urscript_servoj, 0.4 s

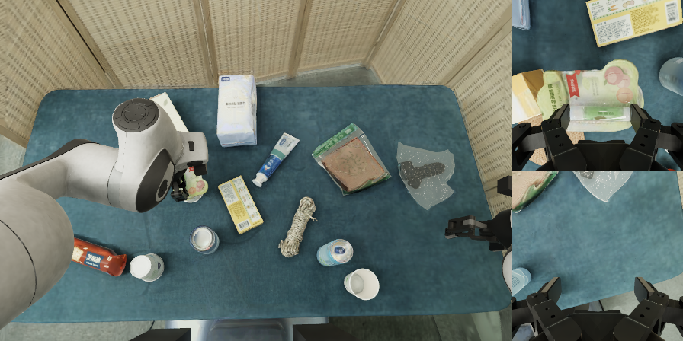R joints 21 -44 -58 -150 -41 115 -35, 294 -495 236, -2 1 -100, -31 -95 0, 85. L joints 2 6 -15 -140 2 145 21, 472 135 132, 0 0 -100, -99 -16 0, 68. Camera 230 -35 876, 33 -2 -94, -3 -100 2
servoj([0.3612, -0.7670, -1.0149, -2.6184, -0.7096, 2.0110, -0.6116]) # right
rq_move(1) # right
servoj([0.0277, 0.0973, -0.2608, -2.4407, 0.0358, 2.5345, 0.3615]) # left
rq_move(51) # left

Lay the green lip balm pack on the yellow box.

servoj([0.3658, -0.7627, -1.0316, -2.5953, -0.7084, 2.0217, -0.6222]) # right
servoj([-0.0581, 0.1146, -0.3058, -2.4520, 0.0595, 2.5604, 0.1221]) # left
rq_move(172) # left
